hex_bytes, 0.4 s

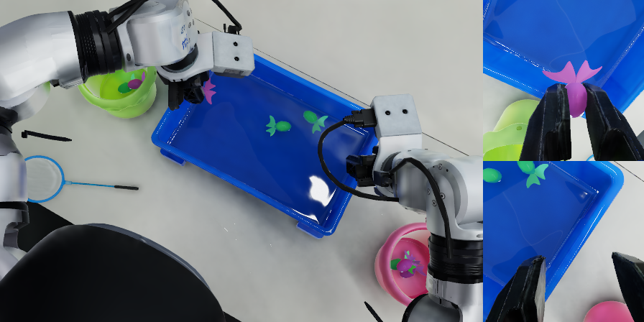R 176 624 155, -7 93 36, 99 4 9, 51. L -63 618 254, 13 99 -7, 5 -8 -100, 15. Camera 744, 0 97 24, 100 0 0

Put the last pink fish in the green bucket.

A146A69307308C6A995996116B877186B8846ABE06
